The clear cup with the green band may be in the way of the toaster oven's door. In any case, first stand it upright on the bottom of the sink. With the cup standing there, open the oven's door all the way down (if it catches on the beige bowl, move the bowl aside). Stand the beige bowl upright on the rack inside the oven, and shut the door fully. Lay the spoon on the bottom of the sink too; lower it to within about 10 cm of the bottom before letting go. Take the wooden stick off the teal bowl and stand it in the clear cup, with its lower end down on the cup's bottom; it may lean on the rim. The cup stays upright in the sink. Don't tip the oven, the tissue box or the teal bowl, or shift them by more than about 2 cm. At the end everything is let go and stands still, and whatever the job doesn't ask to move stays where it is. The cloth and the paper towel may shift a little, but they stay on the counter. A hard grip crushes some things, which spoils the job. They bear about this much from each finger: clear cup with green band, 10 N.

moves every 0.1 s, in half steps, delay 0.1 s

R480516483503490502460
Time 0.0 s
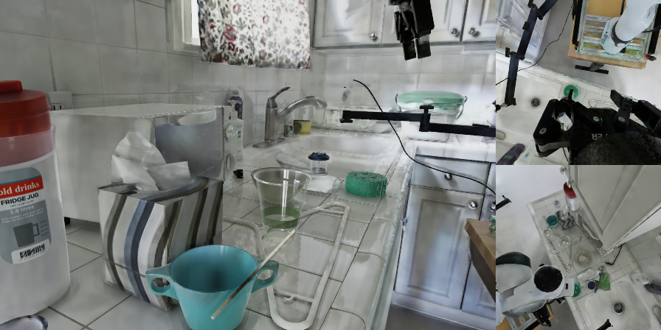C513 R584486424528596498482503402083e664406358

R459530468508482506460
R441544455511474508460
R433550446516470509469
R434552445517468510478
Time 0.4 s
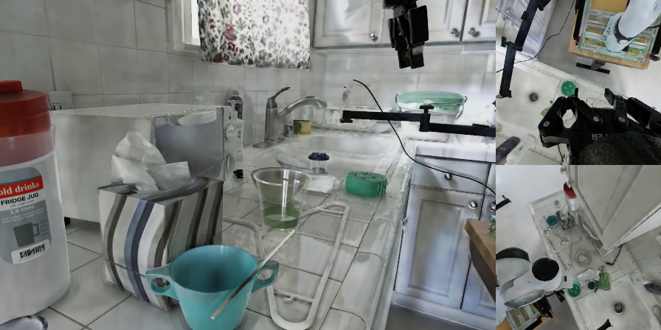C513 R579490420527596503490506401057e663406358

R435550446518470513487
R438548450518470513495
R439546451518470513500
R438544453518470513500
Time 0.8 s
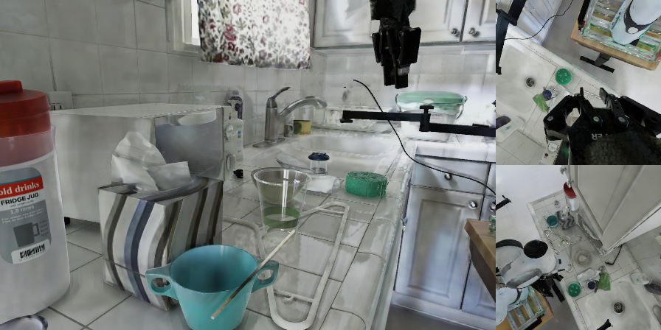C513 R567499410520597514508513401040e663406358

R438544453518470513500
R436546452516470512500
R435548450516470512500
R432548451513470512500
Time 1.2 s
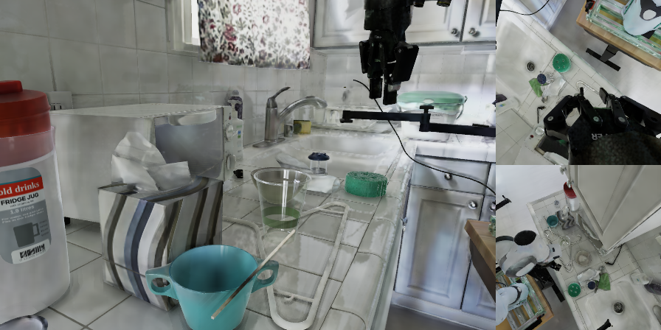C513 R559505402512597522521519404039e662406359

R429548448512470511500
R429548448511470513500
R447534467509478509500
R447534464506478509500
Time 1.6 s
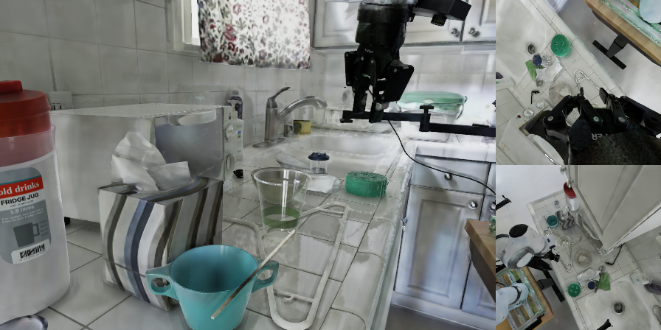C513 R548512393502596528535525410039e658405360

R442534461506476509500
R432538451506472512500
R449530461504478508500
R449534458503478510500
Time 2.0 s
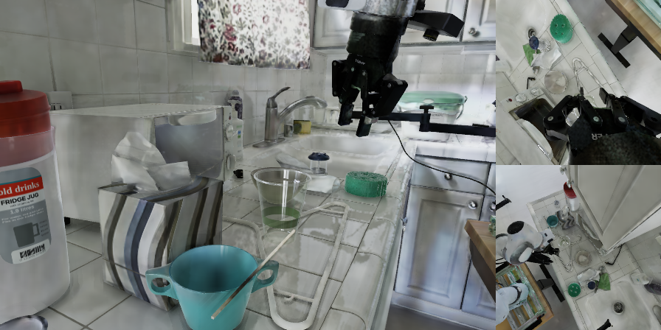C513 R542516387496596529543528414039e654404360

R443534456502476511500
R436536452502474511500
R449530458501478508500
R453528463503480507500
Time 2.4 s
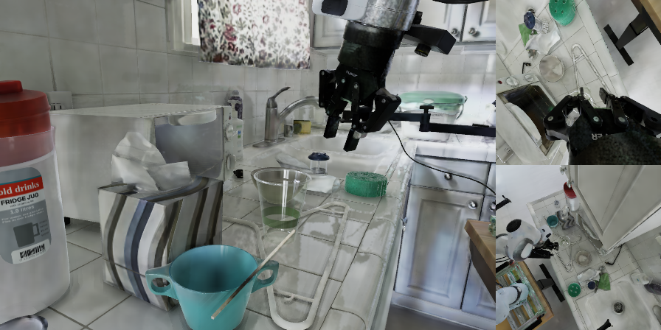C513 R534521379487595528552530420039e648403361

R456524468503482507500
R457518471503484507500
R460516473501486506500
R464512479501488506500
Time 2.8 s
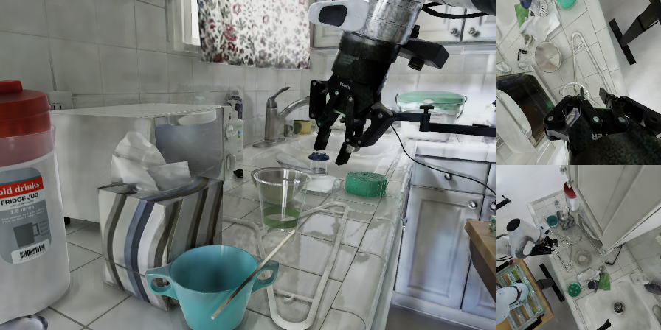C513 R530524375484595527557532424039e643403361

R466510483501490506500
R469508485501490506500
R469506485501492506500
R471506486502492504500
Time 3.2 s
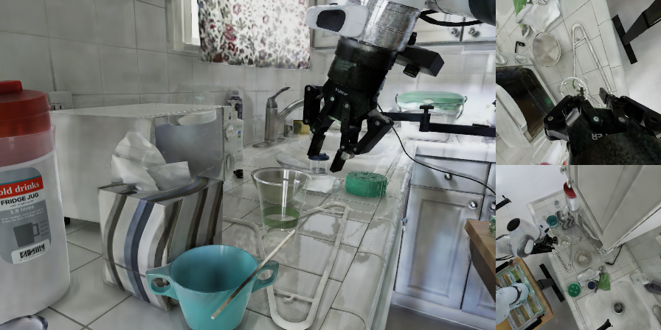C513 R528526373481595526560532427039e641403361

R471506486502492504500
R474504488502494504500
R479502492
R482500494
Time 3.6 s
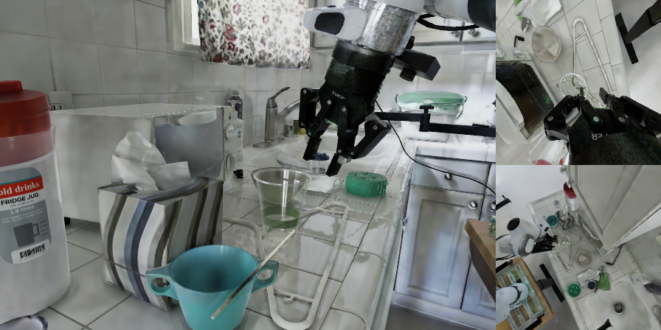C513 R526527371479594526562533429039e639403361

R482498497
R484496498
R484496498
R487498498
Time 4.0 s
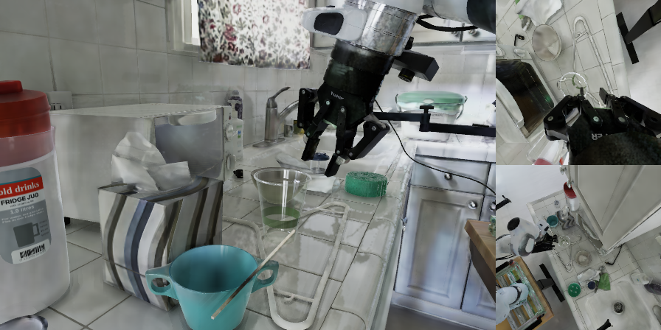C513 R525527371479594526562533429039e638403361

R491500499
R494502498
hold
hold
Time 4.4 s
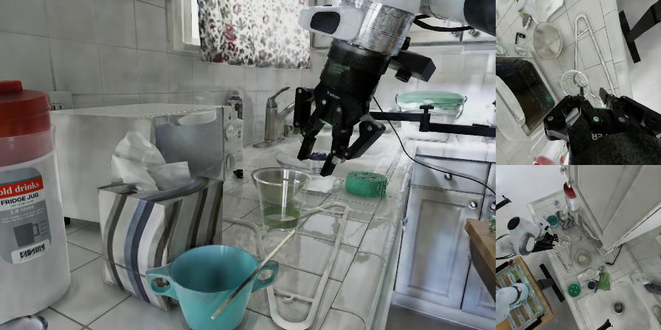C513 R523527371478594526562534430039e637403361

hold
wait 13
R495526506
R490550510
R487558511
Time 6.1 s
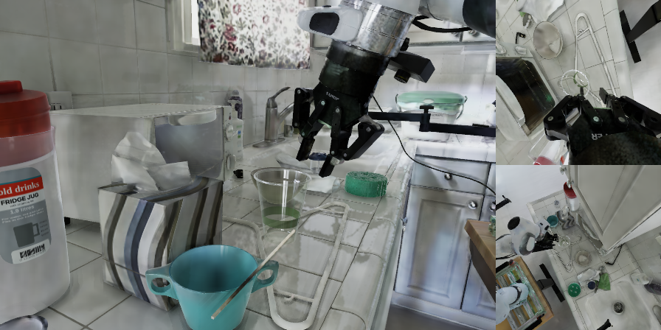C513 R523528371477594527562535430039e635403362

R489568512
R487564511
R486556509
R485542507
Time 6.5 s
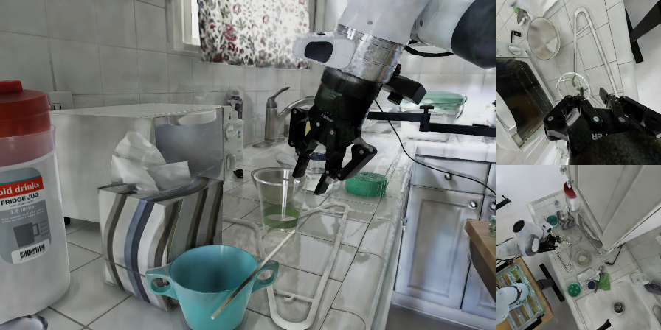C513 R522536373477594527562535430039e629404362

R484534505
R484528505
R485526507
R487526508
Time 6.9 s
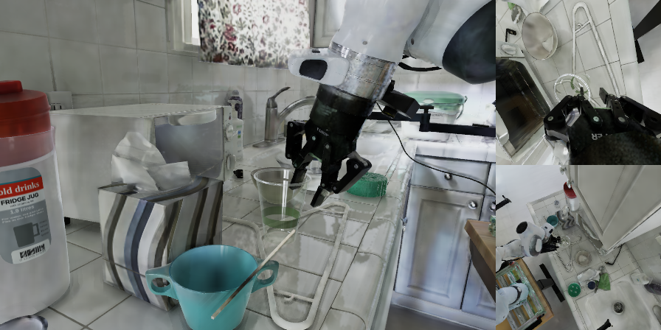C513 R521540374478594526562535430039e624405364

R487526508
R487528508
R488524506
R490518507
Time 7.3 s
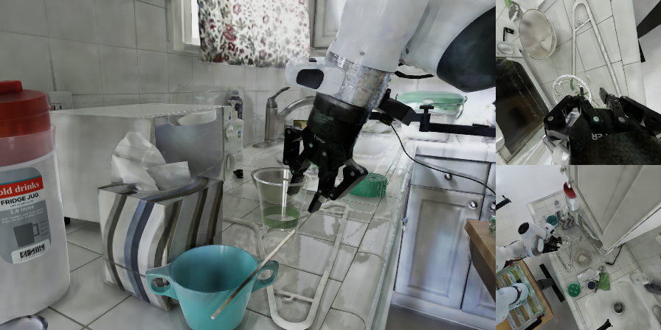C513 R520543374478594526562535430039e621405364

R491512506
R491508506
R492506504
R494506505
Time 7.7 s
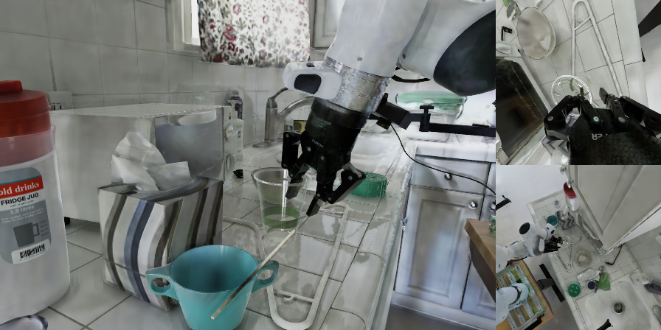C513 R520544374478594526562534430039e620406365

R495506504
R495506504
R498504503
hold
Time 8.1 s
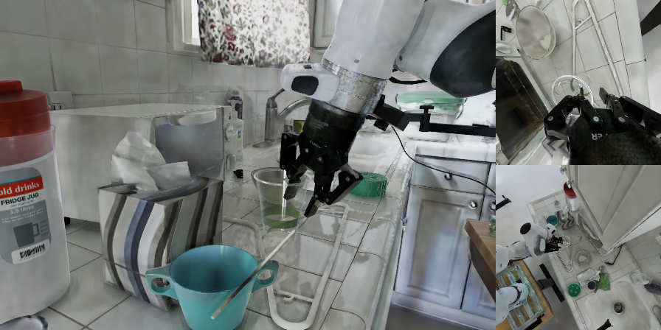C513 R519545375478594526562534430039e619406365

hold
hold
hold
R501498498500500500468
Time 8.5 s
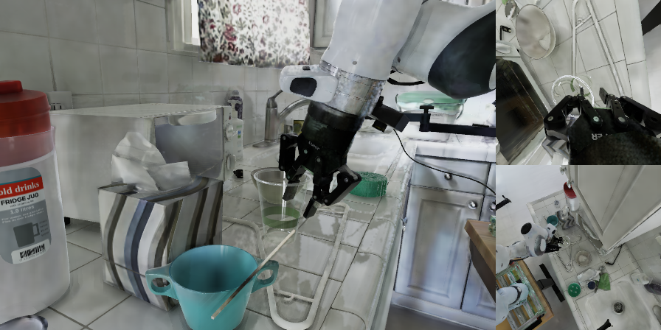C513 R519545375478594526562534429039e618406365

R501498498500500500468
R501498498500500500472
R501498498500500500481
R501496498500500500490
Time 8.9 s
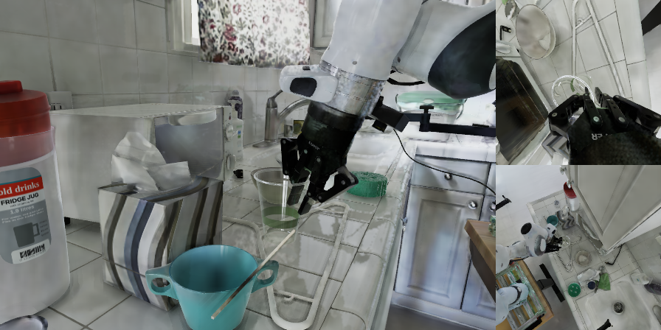C513 R519545375478594526562534429009e618406365

hold
hold
hold
R501470498
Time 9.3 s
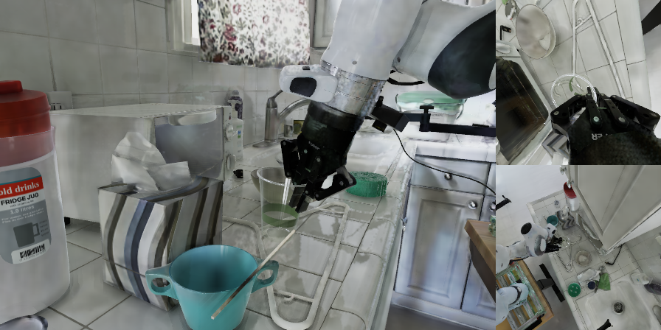C513 R519545375478594526562534429007e619406365

R501442498
R503418500
R508402499
R514424498
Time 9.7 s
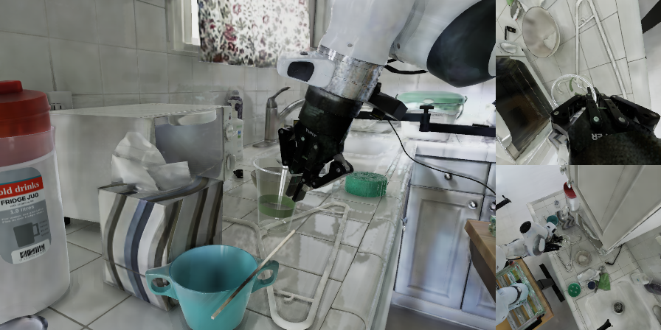C513 R517537375476594525561535429007e623405364

R518452496
R518480496
R521498495499498494500
R517504497
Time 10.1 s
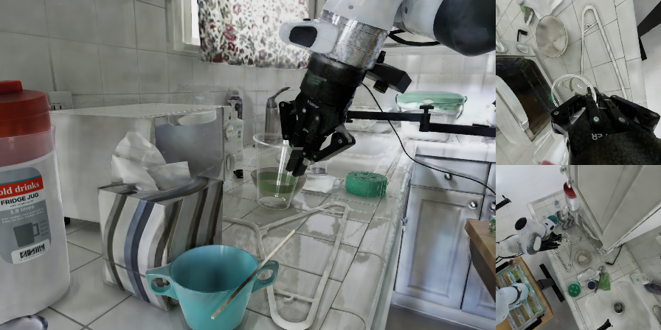C513 R518531375477594526561535429007e629404363

R511504498
R506500499
hold
R498496499
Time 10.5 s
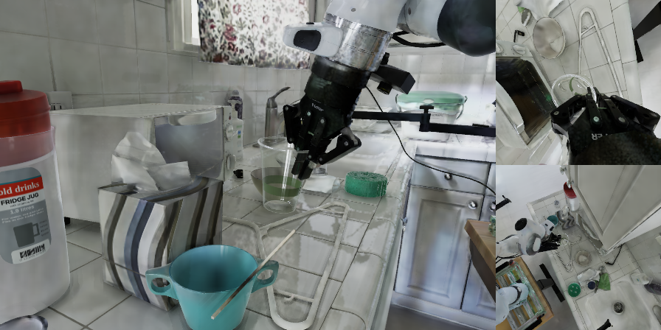C513 R520531375478594526562534430007e630404363

hold
hold
hold
hold
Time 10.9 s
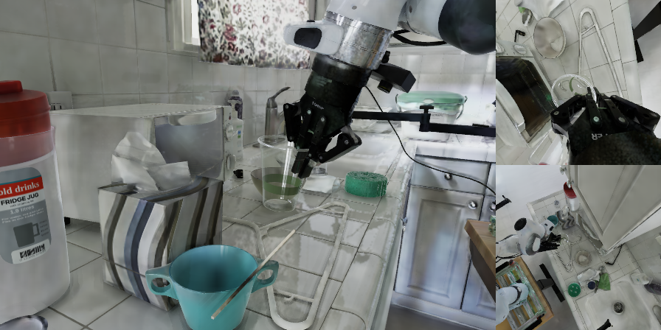C513 R519531375477594526562534430007e631404362

hold
R519492521498504499500
R540484541498508499500
R558474559498510499500
R553474556500508500500
R546470566499506502500
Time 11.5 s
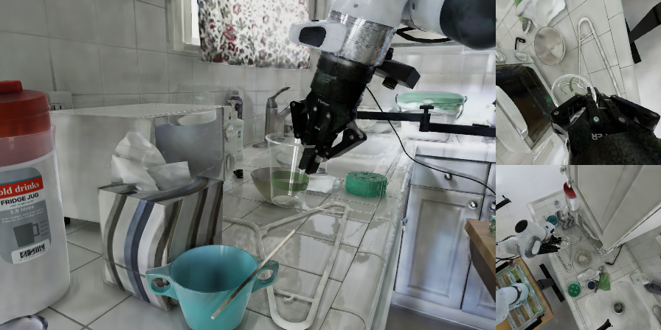C513 R524530379480595526560533427007e634403362

R539470575499506502500
R534470589499508502500
R525476575500506500500
R521478577500506500500
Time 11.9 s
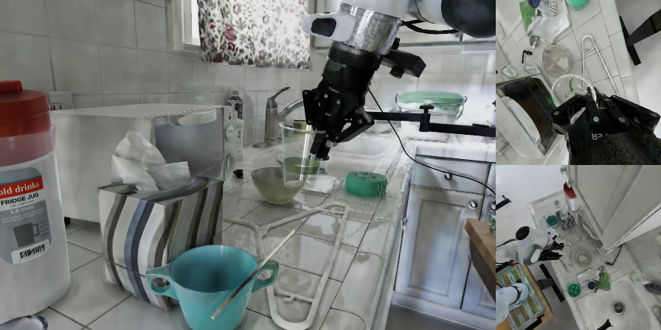C513 R530525391481595526557532425007e642403363

R517478579
R516476591500506500500
R511478577
R509476580500506500500
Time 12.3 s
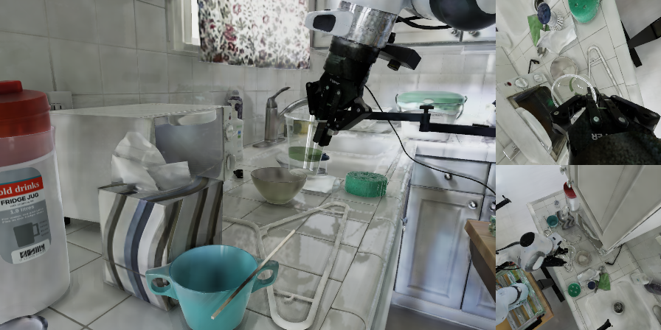C513 R532522400481595526556532423007e645403363

R506474584
R505470595500506500500
R503474581
R502474586500506500500
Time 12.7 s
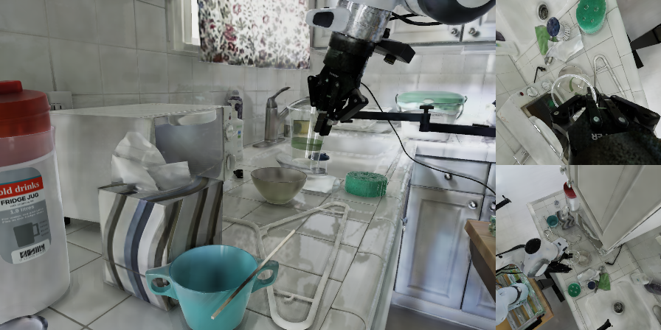C513 R535519413482595526553532422007e647403365

R503474588500506500500
R505472600500506500500
R502478586
R503478588501506498500
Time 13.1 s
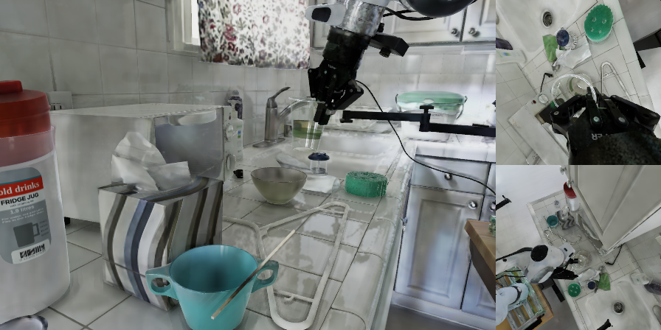C513 R537515424482595526551531420007e647403366

R502480593501506498500
R502478603500508497500
R499484590500506497500
R498486595501506496500
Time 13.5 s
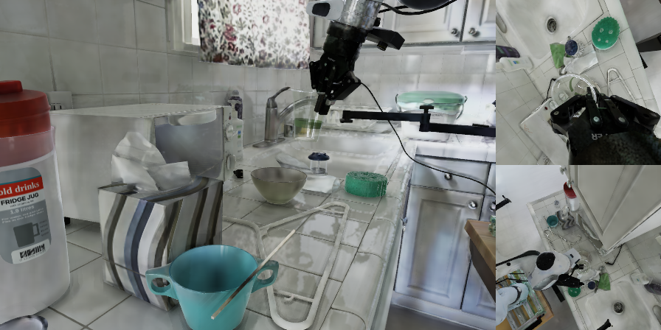C513 R539511434483595526549531418007e647403367

R497486599502506497500
R499484608502506497500
R498488595502506497500
R497492599501506496500
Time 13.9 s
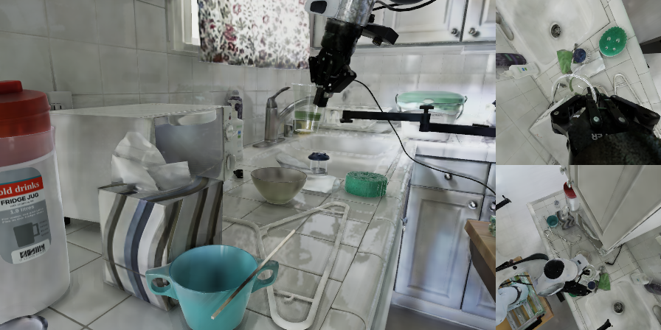C513 R540508444483595526547531417007e645403369

R497494604501506496500
R496496615501508496500
R496498601504506495500
R492510603504506495500
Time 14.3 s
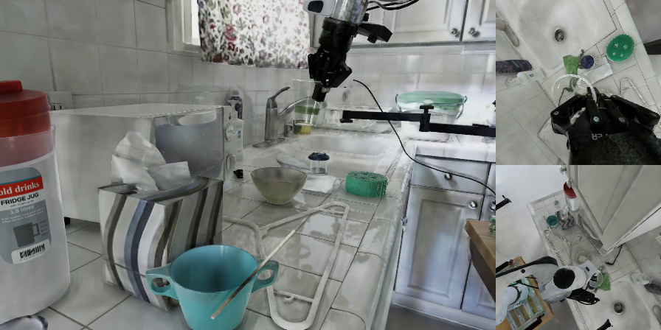C513 R541505456484595525545530416007e640403372

R490522606502506494500
R487530617501508496500
R487528604504506495500
R483538606504506495500
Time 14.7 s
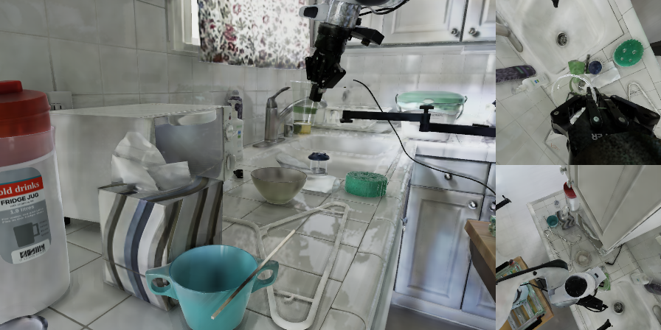C513 R541507467485596524543528414007e633404375

R477548604505506496500
R473558609505506496500
R476550598507504497500
R475558600507504497500
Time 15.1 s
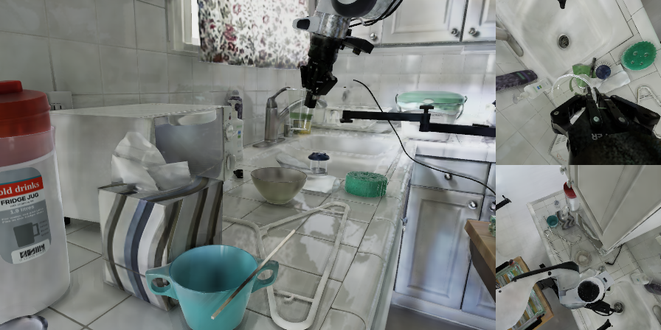C513 R540512475487596523541527413007e625406379

R473562602507504497500
R473568606507504497500
R476560594507504497500
R474564594507504497500
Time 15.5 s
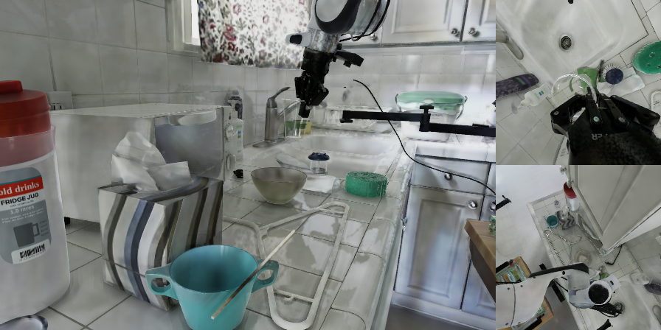C513 R538521486488596523539526412007e614411385

R472568596507504497500
R471572602507504497500
R474562590508504499500
R474566594507504500500
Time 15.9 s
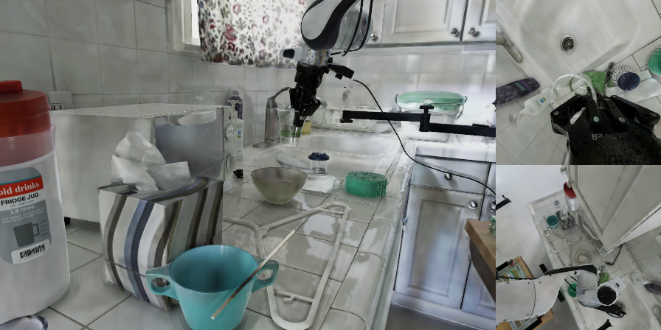C513 R535528494489597524538526411007e605417391

R472568596506504499500
R471574602506504499500
R476564591506502499500
R476570591
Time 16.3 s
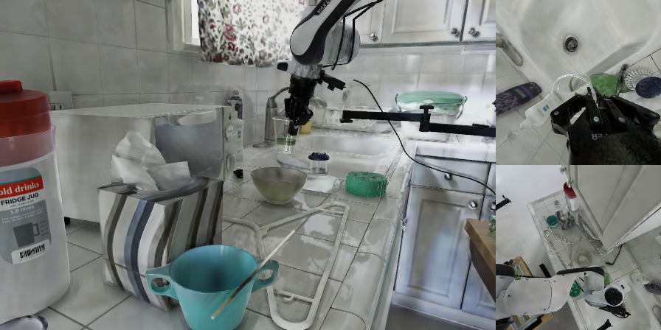C513 R533536503489596524536526411007e599424398

R476574591506502499500
R474578597506504499500
R478568585
R482576583
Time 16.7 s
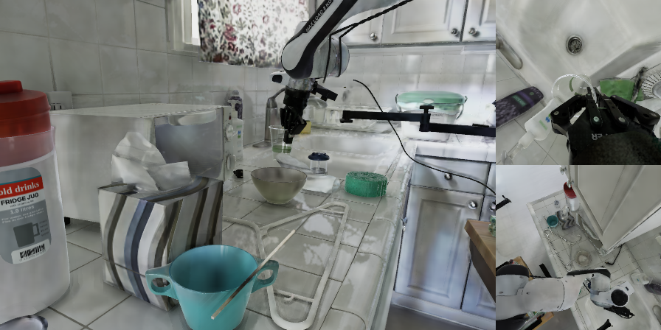C513 R531543510490596525535527410007e594431403

R487584579
R490594582503502500500
R494580573
R500586569
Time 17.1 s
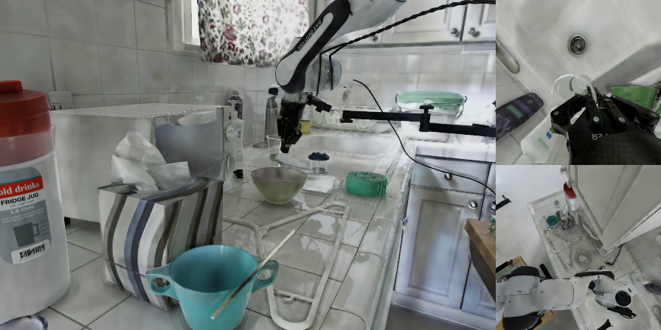C513 R530552518491596525534526410007e591440410

R503592564
R506600564
R505586558
R508590557506500502500
